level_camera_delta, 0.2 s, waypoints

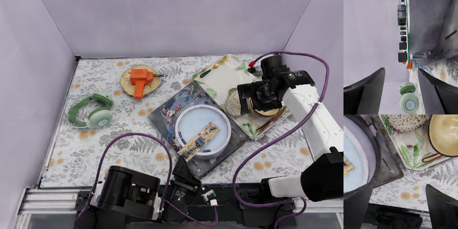R 289 667 418, -7 91 40, 99 1 16, 84. L 23 752 244, 38 3 93, 1 100 -3, 52. Camera 847, -2 86 51, 100 2 0

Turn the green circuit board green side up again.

R500500500500500500501 L494499500499500498501
